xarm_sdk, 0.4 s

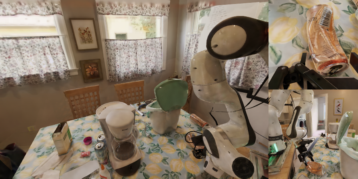R 287 -162 38, 43 -65 -63, -68 -69 24, 80. Camera 224 479 662, 64 -68 -36, -75 -66 -7
arm.set_servo_cartesian([286.6, -161.7, 38.2, 159.1, -47.3, -29.2])
arm.set_gripper_position(772)

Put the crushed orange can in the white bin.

arm.set_servo_cartesian([287.4, -160.2, 32.5, 159.0, -47.7, -28.6])
arm.set_gripper_position(769)
